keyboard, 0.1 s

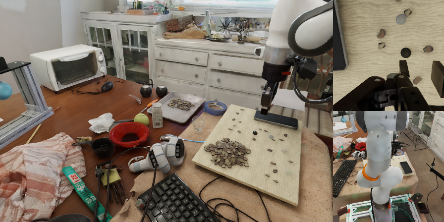R 345 344 592, 4 100 0, -58 2 -81, 31. Camera 501, 0 51 86, 100 0 0

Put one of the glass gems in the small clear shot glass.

> a1 f6 w2 x1
